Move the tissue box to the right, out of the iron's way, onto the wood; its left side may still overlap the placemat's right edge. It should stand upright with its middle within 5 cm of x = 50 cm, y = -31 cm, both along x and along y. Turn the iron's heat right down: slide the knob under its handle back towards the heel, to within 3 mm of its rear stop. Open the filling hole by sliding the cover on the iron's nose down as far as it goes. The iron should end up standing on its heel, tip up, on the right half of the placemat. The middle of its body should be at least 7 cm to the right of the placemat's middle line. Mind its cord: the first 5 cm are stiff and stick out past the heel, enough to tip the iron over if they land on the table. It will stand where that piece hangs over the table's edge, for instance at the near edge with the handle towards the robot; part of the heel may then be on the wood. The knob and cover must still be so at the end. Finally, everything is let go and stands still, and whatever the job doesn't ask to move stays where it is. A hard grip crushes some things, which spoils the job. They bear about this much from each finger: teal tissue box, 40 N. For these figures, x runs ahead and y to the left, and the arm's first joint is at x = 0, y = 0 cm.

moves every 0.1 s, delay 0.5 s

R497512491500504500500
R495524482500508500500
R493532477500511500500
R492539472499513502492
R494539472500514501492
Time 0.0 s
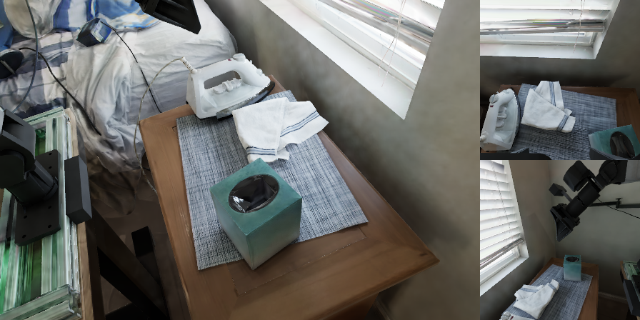C548 R476550366568567528539499408073

R496536474500514500500
R496536473501514499500
R496535473501514499495
R496534474501514499500
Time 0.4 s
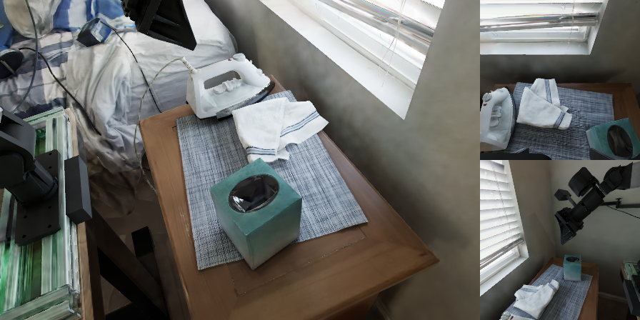C548 R473557361570567523533499405067

R495535474500514499495
R495536474500514499500
R495535474500514499500
R495535473500514499500
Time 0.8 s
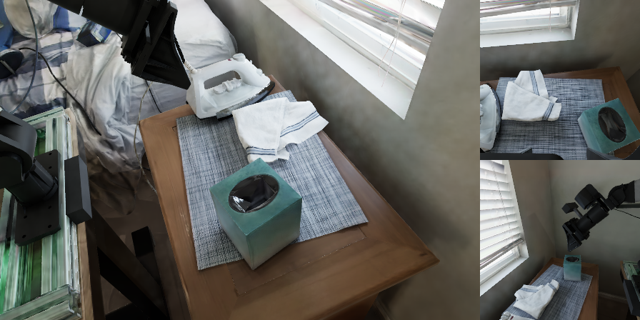C548 R470570352573568513518499402061

R495534474501514499500
R495532475501513499500
R496523482501510499500
R497519485500508499494
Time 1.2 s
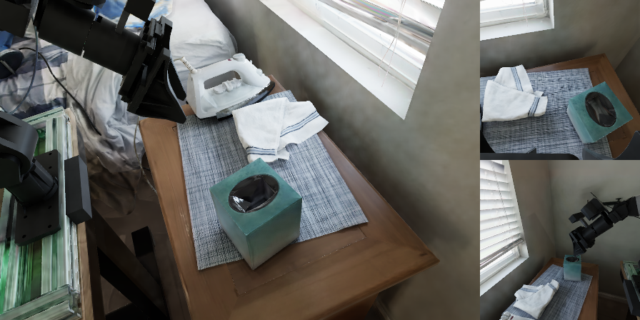C548 R468580344574568503506499400056

R498517487500507498494
R496519486500508499500
R494520487500507500500
R495517489500506501500
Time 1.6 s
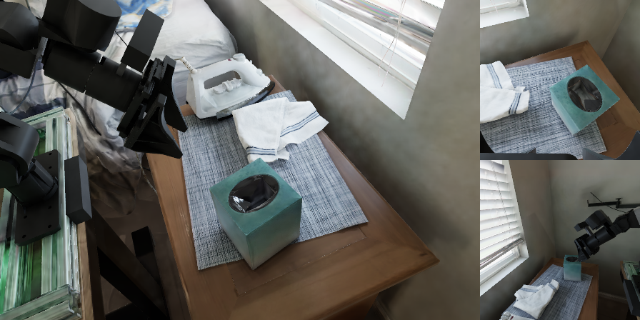C548 R466588338573568496495499400056

R495516490500505501500
R495516491500505501500
R493518491500505502500
R492519492500505503500
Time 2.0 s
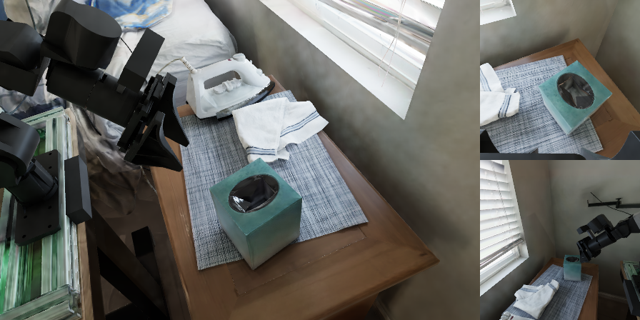C548 R466592335575566492490499401051

R493518492500505503500
R493516494500504503500
R493514495500503504500
R493513496500502504500
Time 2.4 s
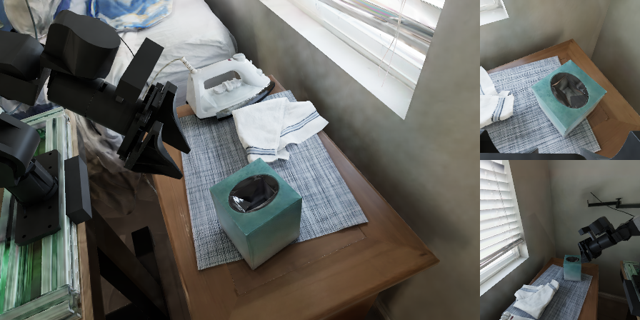C548 R466593333576564489487500401051

R493512496500502504500
R493512497500502504500
R493512498500502504500
R493511498500502503500
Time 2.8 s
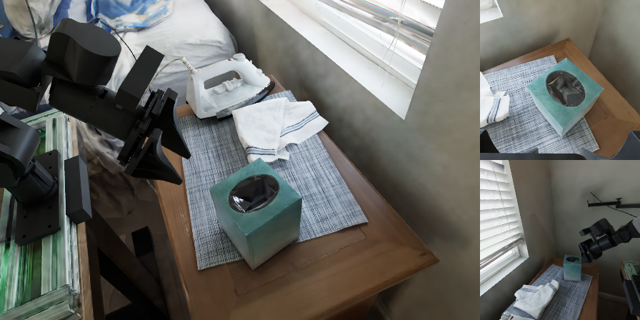C548 R466594332576564488484500401051

R494509498
R497504499
hold
hold
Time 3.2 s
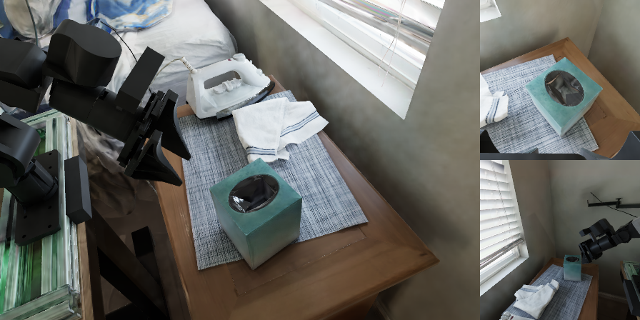C548 R465596331575565487483500401051

hold
hold
R504514500
R507529499
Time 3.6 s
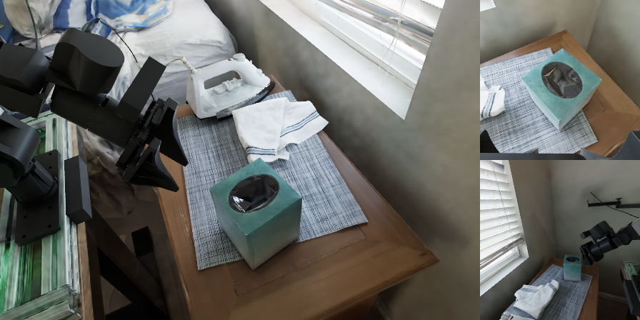C548 R464598331573567486482499402051

R507538499
R510538498
R519530499501500494500
R525524500501500491500
R531522501501499489500
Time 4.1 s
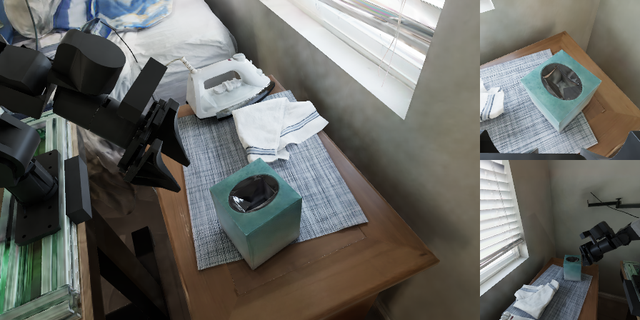C548 R465602331572568486482499402051

R535521500501499488500
R535514500501499488500
R543501499501498488500
R555489499501498487500
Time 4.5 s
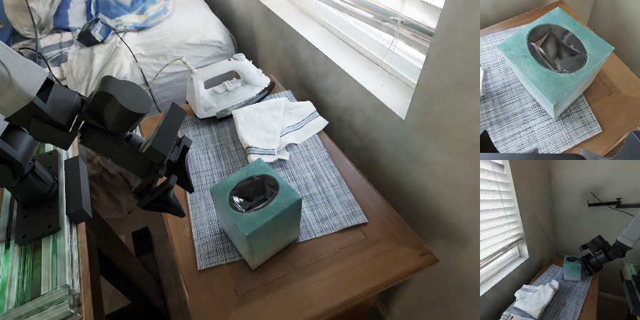C548 R463619329566574484480497402051

R561486496501498488500
R553491495500498493500
R543497494500498498500
R538501493
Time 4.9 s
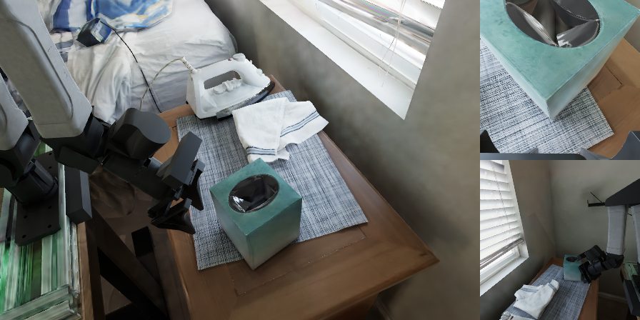C548 R465630328566574483479497402051

R535504492500498503500
R534506492500498505500
R532508492500498505500
R532508493500498506500
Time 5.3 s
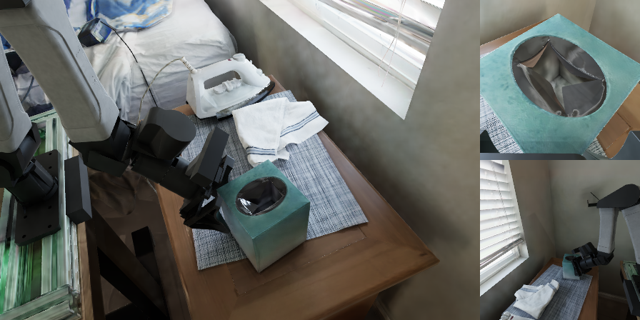C548 R485626326574564482476500403051

R531509493500499506500
R531509492500499506500
R532508492501499505500
R531509491501499506500
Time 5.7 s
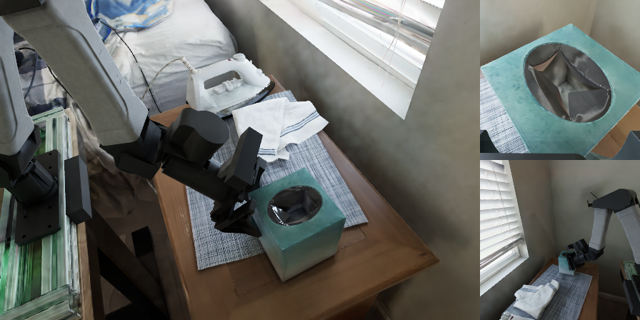C548 R498625322575563480474500403051

R519509495501498506500
R516509496501498506500
R514509497500498506500
R517509497500498505500
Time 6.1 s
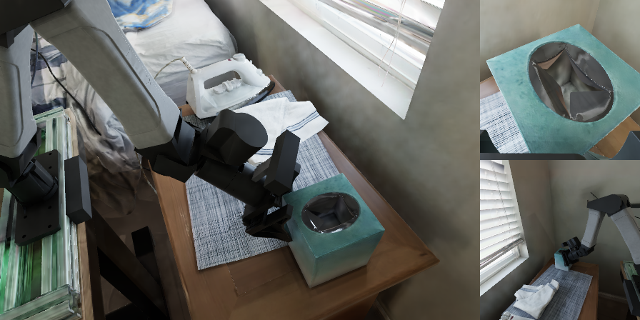C548 R511625319575563479472500404051

R512507498500498504500
R509506498500498504500
R507507497500498505500
R509507497500498504500
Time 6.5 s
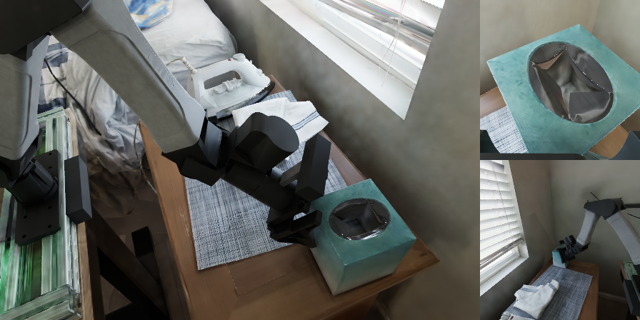C548 R519626316574564478471500404051

R508506497500499504500
R507506498500498504500
R507506498500498504500
R507506498500498504500
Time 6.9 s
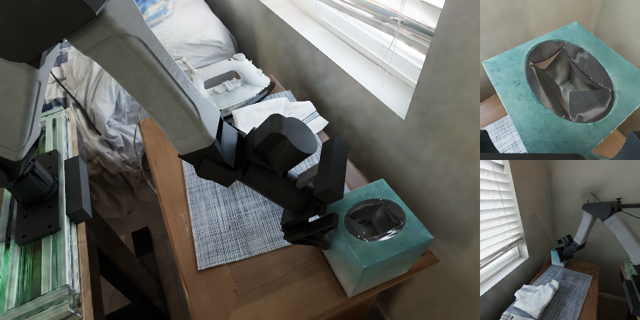C548 R524626315573564478471500404051

R506506498500498503500
R503506499500498503500
R500506499500498503500
R499506500500498504500
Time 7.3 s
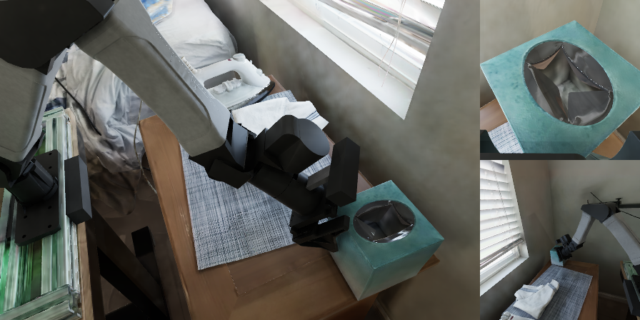C548 R527626314573565477470500405051

R499506500500498503500
R500506500500498503500
R500505500500498503500
R499505500500498503500
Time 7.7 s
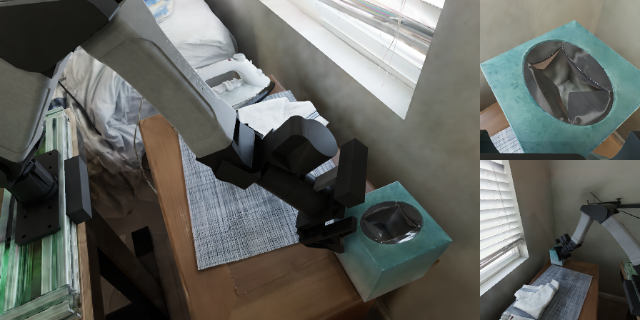C548 R529627314573565477470500405051

R499503500
R499502501
hold
hold
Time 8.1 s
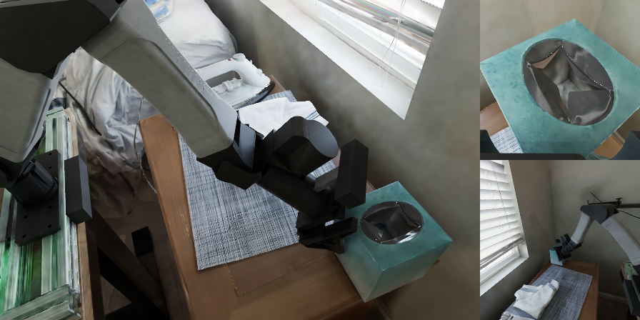C548 R529627314572565477470500405051

hold
hold
R488492505
R476485509
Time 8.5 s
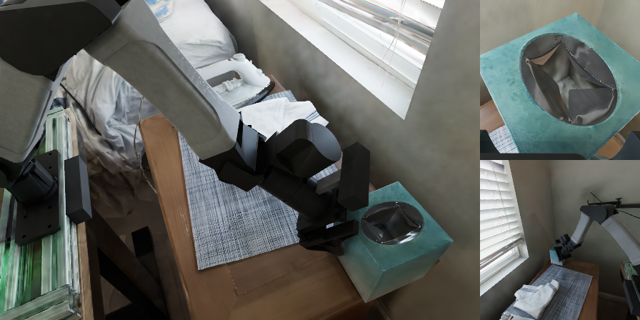C548 R528628313571567478471499404051

R464479513
R466461524500498499500
R475446536499495497500
R481441548499493498500
R479446553499492501500
R476461547500494505500
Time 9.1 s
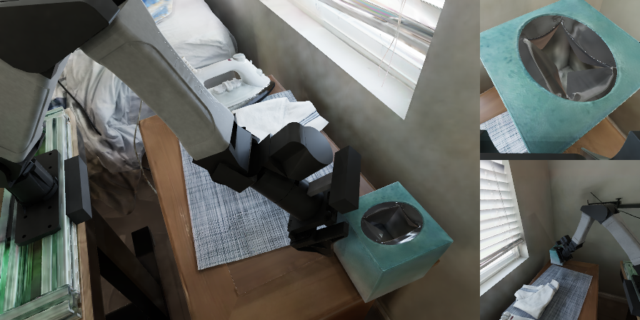C548 R519630315567571479472498404051

R471474539499496508500
R470480532499498509500
R477485518499500507500
R482481521499500504500
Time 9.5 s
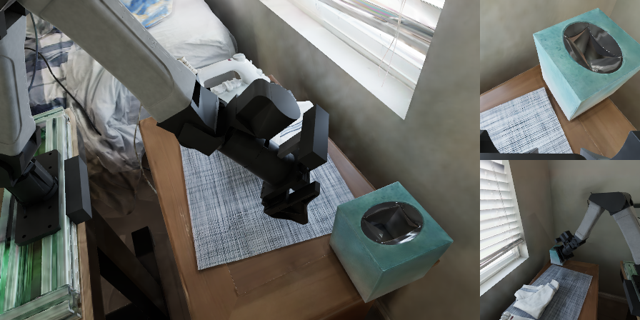C548 R514612331571569487484498401051

R485477526499498503500
R484473533499497502500
R483472540500495502505
R483474541500496502505
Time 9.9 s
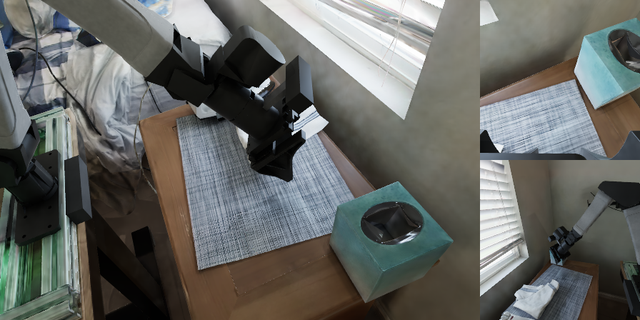C548 R507609342565576491491496400051

R482478538499496503500
R486483523
R485484523499499502500
R484483527500498503500
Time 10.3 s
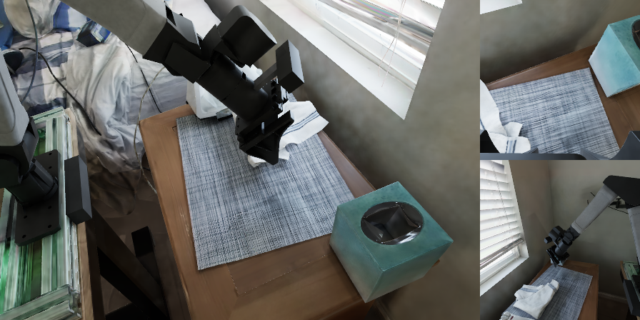C548 R501605354560580496500495400054

R484480534500497503500
R489482528
R487486528500498502506
R483490527499498504506
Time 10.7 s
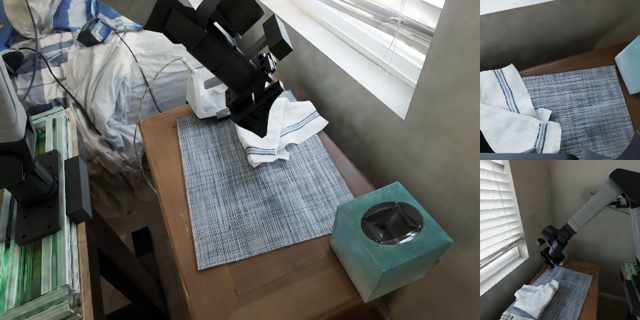C548 R496603365555583499507494400055

R481489533499497505500
R486493526499498503500
R483496526499497504500
R482498526498497506500
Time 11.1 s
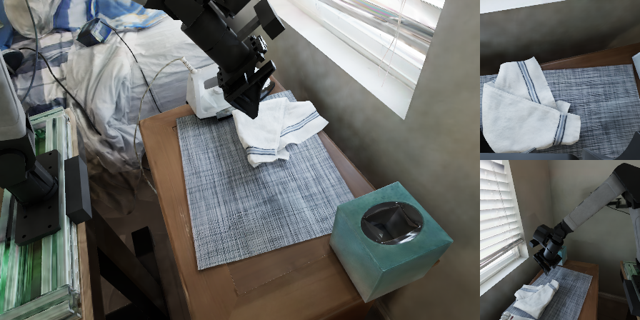C548 R493599375553585503514495401060

R481496533498496506500
R485496526499498504500
R482495528499497504506
R481496528499497506506
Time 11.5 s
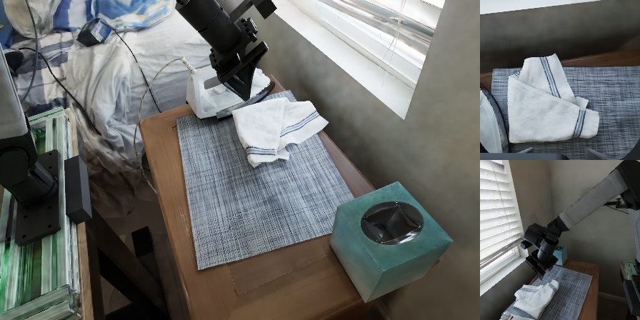C548 R489597385550586506520495402062

R481495535499496507500
R484496526500497505500
R480496527500496505500
R479496528499496506500
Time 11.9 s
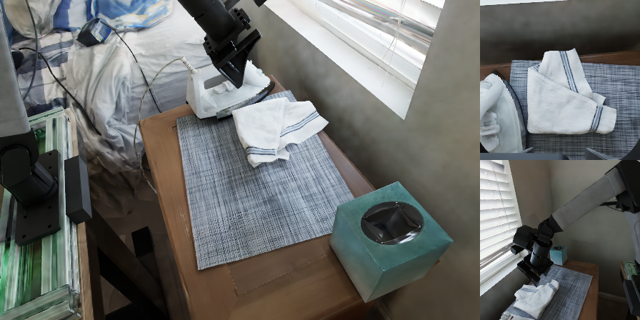C548 R484595395545589508527495404066

R480496533499496507500
R483496528500497505500
R482497523499497505506
R484498517499498505506
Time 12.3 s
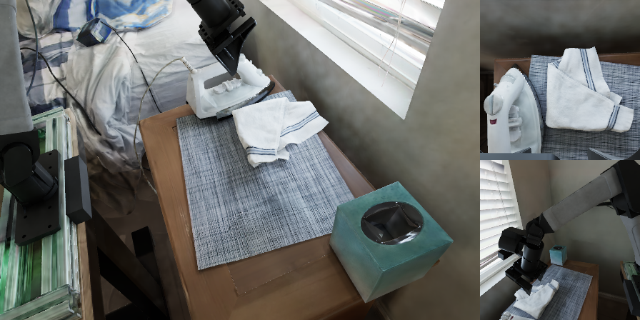C548 R480594405540591510533496406068

R487498517499498504500
R488498514499499504500
R488499513499499504500
R489499511500499503500
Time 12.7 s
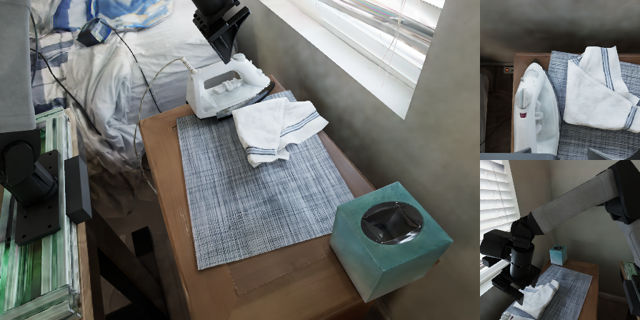C548 R477593414536593512539497408070

R490499510
R491499509500500502500
R492498511
R493498511501500502500
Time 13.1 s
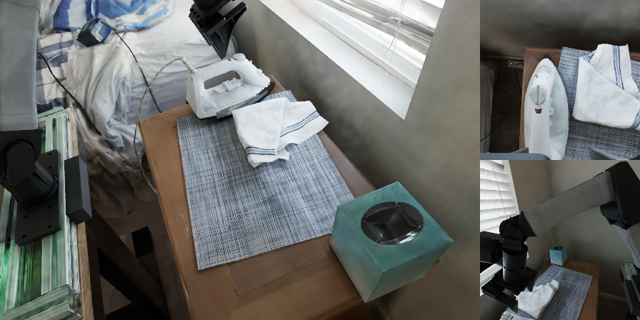C548 R475592419532594512541497409074

R493499508
R495500505
R496500503
R496500503
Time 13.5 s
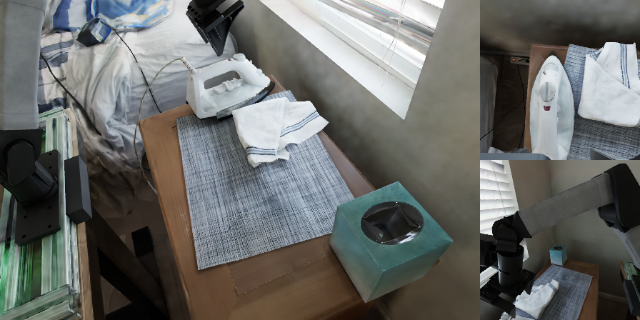C548 R473592422531595512543497410074

R497500504
R497499504
R498499504
R498499503
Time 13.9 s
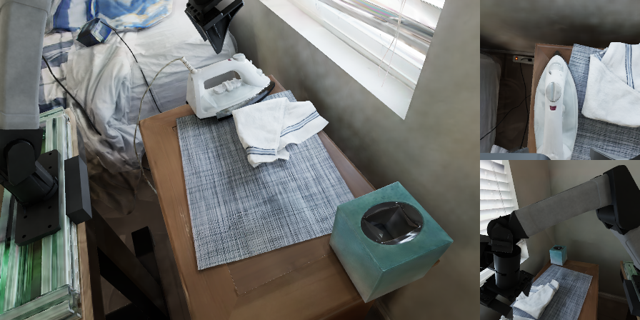C548 R472591423529595512544498410074

hold
hold
hold
hold
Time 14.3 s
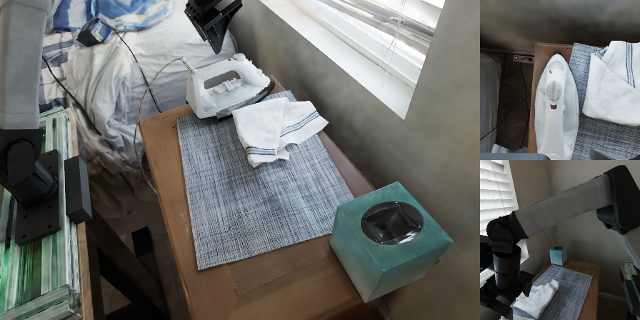C548 R472591423529595512543498410074

R503515502
R506529505
R507530506
R508536505
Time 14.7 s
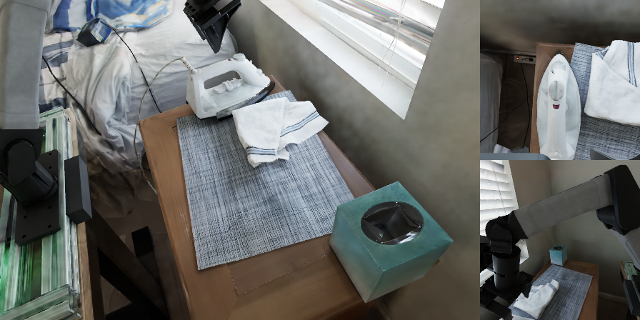C548 R472592424529595512543499410074

R508533504
R509530505500500499500
R507522503
R507519502500500498492
R508515502501500498492
R508515502
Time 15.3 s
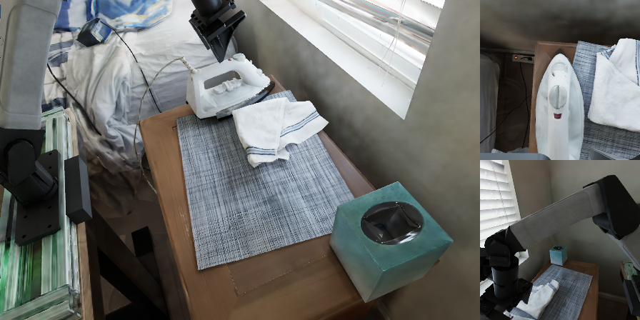C548 R473602426528595511543498410074

R507517500
R505517499
R505516498
R506514498
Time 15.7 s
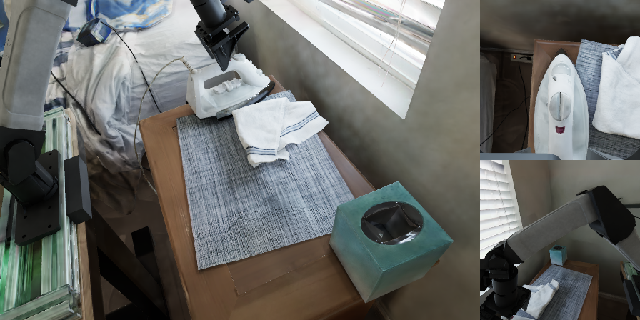C548 R474606427529595512543499410065

R506514497
R506511497
R505508496
R505506496
